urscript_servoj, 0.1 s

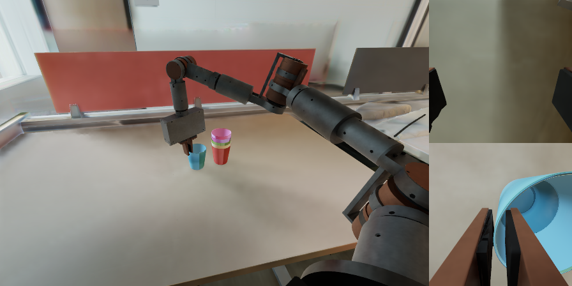R joints 10 62 11 -47 84 110 28, 702 -345 88, -2 -8 -100, 6 -100 7, 8. L joints -63 -91 92 -99 14 50 -20, 440 501 -473, 40 9 -91, 1 -100 -9, 72. Torso joints 232. Base. Head -36 29. Camera 129 -41 476, 70 -52 -49, -59 -81 0
servoj([0.1733, 1.0856, 0.1968, -0.8278, 1.4671, 1.9210, 0.4882]) # right
rq_move(228) # right
servoj([-1.0933, -1.5966, 1.6121, -1.7296, 0.2497, 0.8733, -0.3478]) # left
rq_move(0) # left
set_torso([0.232])
set_base([0.000, 0.000, 0.0000])
set_head([-0.6286, 0.5009])

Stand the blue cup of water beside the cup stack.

rq_move(155) # right
rq_move(2) # left
